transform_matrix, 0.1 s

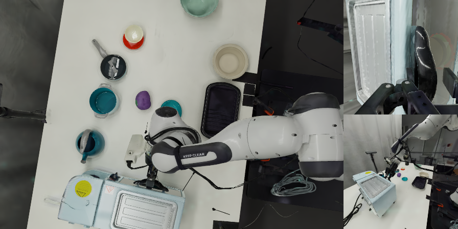R 629 240 183, 8 75 -65, -4 -65 -76, 44. Camera 585 52 1378, 0 -6 -100, -99 -13 1
matrix: 0.996 -0.045 0.082 0.629 -0.091 -0.651 0.753 0.240 0.019 -0.757 -0.653 0.183; gripper: 0.044

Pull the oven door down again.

matrix: 0.996 -0.045 0.072 0.624 -0.084 -0.646 0.759 0.238 0.013 -0.762 -0.647 0.183; gripper: 0.003
